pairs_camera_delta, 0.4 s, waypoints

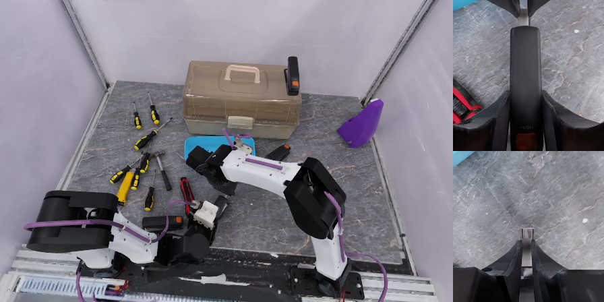R 10 116 872, 26 11 96, 87 41 -28, 11. L -43 205 831, 46 -51 73, 87 42 -25, 29. Camera 854, 1 -55 -83

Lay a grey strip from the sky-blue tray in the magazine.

R: position x=+1 y=+1 z=+4 rotation rx=-0.2 ry=+0.8 rz=-0.5 grip=-11 | L: position x=+1 y=+0 z=+0 rotation rx=-0.1 ry=-0.2 rz=-0.2 grip=-29
